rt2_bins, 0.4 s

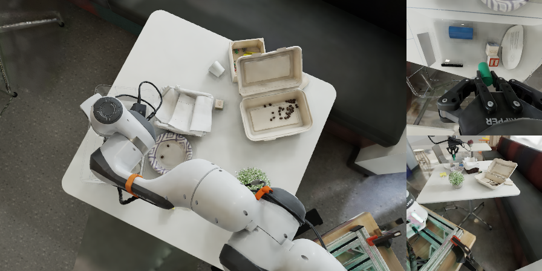R 748 359 110, 12 21 -97, -84 55 2, 28. Camera 419 194 1244, 16 -9 -98, -48 -88 0

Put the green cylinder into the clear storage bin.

0 128 128 102 128 128 128 255
